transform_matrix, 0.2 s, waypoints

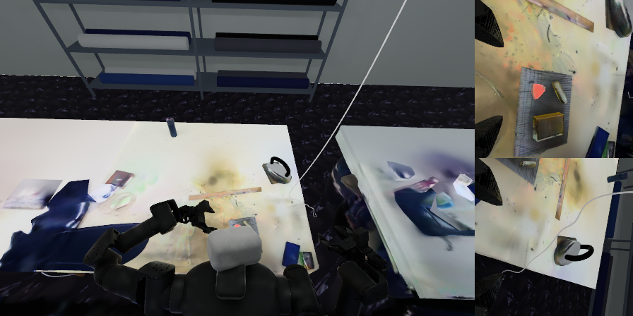R 275 -447 258, 76 30 -57, 39 -92 3, 92. L 362 94 115, 17 -65 -74, -97 -25 0, 92. Camera -61 -7 1185, 64 -1 -77, 1 -100 2
right matrix: 0.517 0.390 0.762 0.275 0.249 -0.920 0.301 -0.447 0.819 0.034 -0.573 0.258; gripper: 0.092
left matrix: 0.185 -0.968 0.170 0.362 -0.719 -0.251 -0.648 0.094 0.670 -0.002 -0.743 0.115; gripper: 0.092

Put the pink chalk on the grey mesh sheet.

done
